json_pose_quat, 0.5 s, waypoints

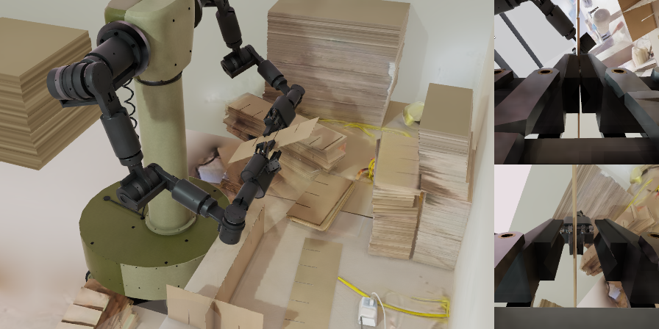R 423 -64 396, -1 100 -1, 50 0 -86, 27. L 365 59 367, -1 -100 0, 50 0 -87, 1. Camera 873 -1534 1388, -28 78 -56, 94 34 0
{"right": {"position": [0.423, -0.064, 0.396], "rotation": [0.681, -0.685, -0.188, -0.180], "gripper": 0.027}, "left": {"position": [0.365, 0.059, 0.367], "rotation": [0.181, 0.186, 0.683, -0.683], "gripper": 0.001}}

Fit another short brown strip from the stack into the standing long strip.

{"right": {"position": [0.422, -0.064, 0.396], "rotation": [0.681, -0.685, -0.187, -0.179], "gripper": 0.000}, "left": {"position": [0.366, 0.059, 0.364], "rotation": [0.180, 0.184, 0.685, -0.681], "gripper": 0.000}}
